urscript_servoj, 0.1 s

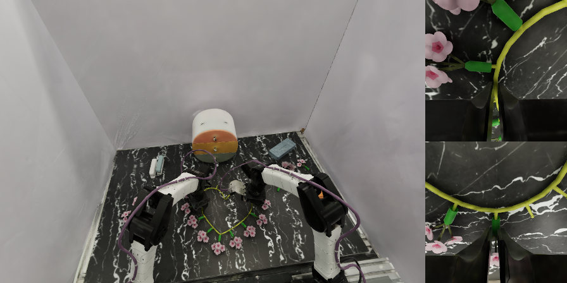R joints 24 116 80 -50 -8 -55, 335 -156 25, 1 15 -99, 99 -16 -1, 10. L joints -30 121 86 -50 -6 -54, 331 100 15, 12 5 -99, 40 -92 0, 5. Camera -93 58 892, 69 -4 -72, -8 -100 -3
servoj([0.4271, 2.0159, 1.3954, -0.8757, -0.1405, -0.9562]) # right
rq_move(228) # right
servoj([-0.5171, 2.1061, 1.4931, -0.8805, -0.1119, -0.9371]) # left
rq_move(242) # left

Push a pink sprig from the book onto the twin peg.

servoj([0.4315, 2.0113, 1.3975, -0.8694, -0.1387, -0.9526]) # right
rq_move(192) # right
servoj([-0.5184, 2.1061, 1.4942, -0.8819, -0.1153, -0.9371]) # left
rq_move(255) # left
